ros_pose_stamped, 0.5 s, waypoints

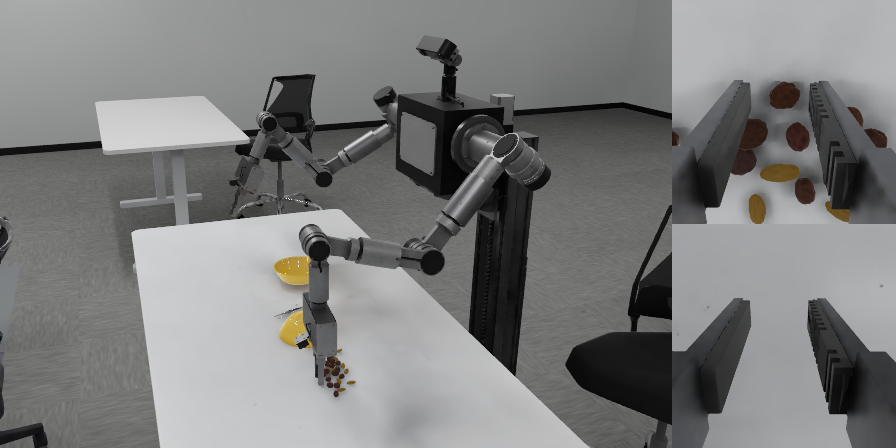R 547 -388 153, 42 0 -91, -1 -100 0, 24. L 528 430 24, 0 0 -100, -11 -99 0, 25. Camera 940 1680 869, -32 -88 -34, -94 34 0
right_pose: {position: {x: 0.5468, y: -0.3875, z: 0.1528}, orientation: {x: 0.977, y: -0.002, z: 0.215, w: 0.001}}
right_gripper: {position: 0.0245}
left_pose: {position: {x: 0.5283, y: 0.4295, z: 0.0237}, orientation: {x: -0.998, y: 0.055, z: -0.002, w: 0.001}}
left_gripper: {position: 0.0246}

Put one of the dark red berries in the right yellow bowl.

right_gripper: {position: 0.0251}
left_pose: {position: {x: 0.5285, y: 0.4296, z: 0.0121}, orientation: {x: -0.998, y: 0.056, z: -0.002, w: 0.001}}
left_gripper: {position: 0.0239}
